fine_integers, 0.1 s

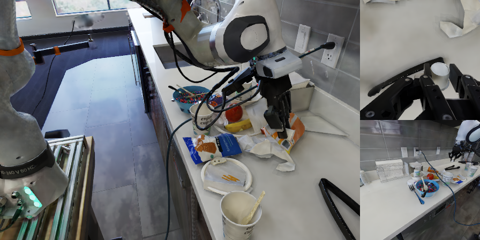R 663 -101 176, 25 -27 -93, 75 66 1, 31. Camera 300 -542 560, 16 82 -55, 97 -22 -5
66324,-10095,17552,11482,25453,-2031,3065

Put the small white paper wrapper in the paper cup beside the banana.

65611,-10101,17978,11528,25588,-2168,0
